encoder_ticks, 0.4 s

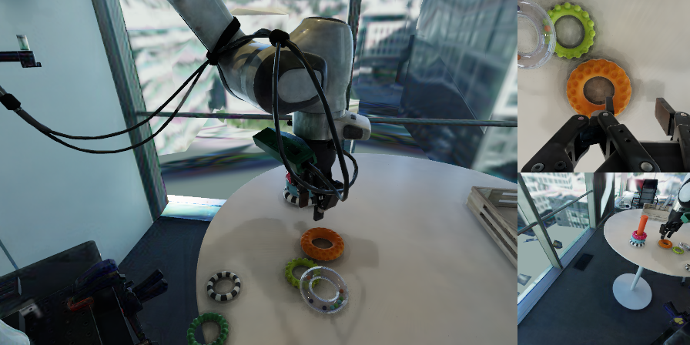R joints -8 22 -3 -120 2 142 -1, 575 -111 79, 0 1 -100, 17 99 1, 46. Camera 204 -418 428, 53 70 -48, 78 -62 -3
1953,2297,2016,679,2075,3660,2033,46

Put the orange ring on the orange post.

1947,2361,2019,690,2077,3718,2016,46
